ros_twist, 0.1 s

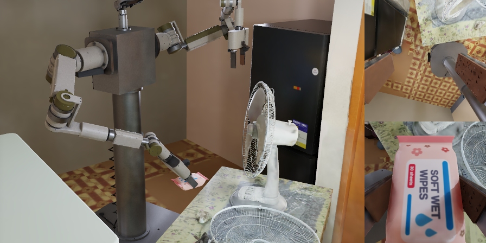R 454 -125 182, 26 56 -79, 91 -42 0, 74. L 411 375 598, 2 2 -100, -2 -100 -2, 84. Camera 1333 -1477 1042, -53 78 -34, 83 56 0

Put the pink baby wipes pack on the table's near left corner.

right_twist: {linear: {x: 0.038, y: 0.138, z: -0.111}, angular: {x: 0.00, y: 0.00, z: 0.00}}
right_gripper: {position: 0.069}
left_twist: {linear: {x: 0.000, y: 0.000, z: 0.000}, angular: {x: 0.00, y: 0.00, z: 0.00}}
left_gripper: {position: 0.084}
